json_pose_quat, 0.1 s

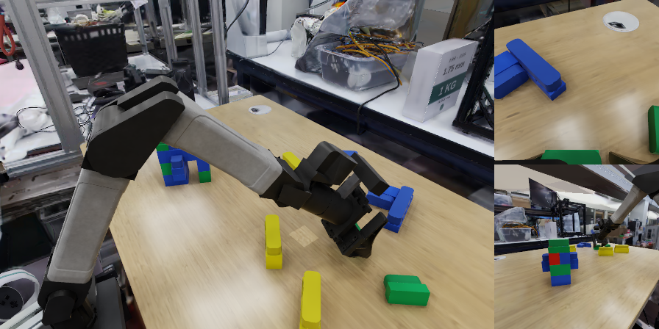R 533 -91 23, 76 -21 -61, -27 -96 0, 74. Camera 161 -406 514, 34 76 -55, 90 -43 -5
{"arm": {"position": [0.533, -0.091, 0.023], "rotation": [0.060, 0.890, -0.120, 0.436], "gripper": 0.074}}

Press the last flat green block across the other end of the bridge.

{"arm": {"position": [0.529, -0.088, 0.021], "rotation": [0.059, 0.889, -0.121, 0.437]}}
